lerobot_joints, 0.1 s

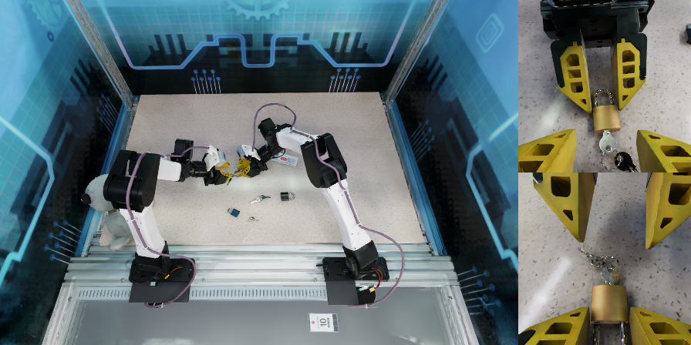R joints 29 146 109 -45 -58 -77, 363 61 14, -35 78 -51, 92 38 -4, 24. L joints -9 108 45 12 54 43, 348 112 44, 23 -85 -47, -96 -27 3, 39. Camera -190 -7 946, 51 0 -86, -1 -100 -1
{"right_j1.pos": 29.2, "right_j2.pos": 145.8, "right_j3.pos": 109.5, "right_j4.pos": -44.9, "right_j5.pos": -58.2, "right_j6.pos": -77.3, "right_grip.pos": 25, "left_j1.pos": -8.9, "left_j2.pos": 108.3, "left_j3.pos": 45.2, "left_j4.pos": 11.9, "left_j5.pos": 53.8, "left_j6.pos": 42.8, "left_grip.pos": 42}

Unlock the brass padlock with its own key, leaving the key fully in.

{"right_j1.pos": 28.7, "right_j2.pos": 145.4, "right_j3.pos": 108.6, "right_j4.pos": -43.9, "right_j5.pos": -57.2, "right_j6.pos": -76.1, "right_grip.pos": 0, "left_j1.pos": -8.5, "left_j2.pos": 106.0, "left_j3.pos": 45.5, "left_j4.pos": 9.9, "left_j5.pos": 54.1, "left_j6.pos": 44.3, "left_grip.pos": 43}
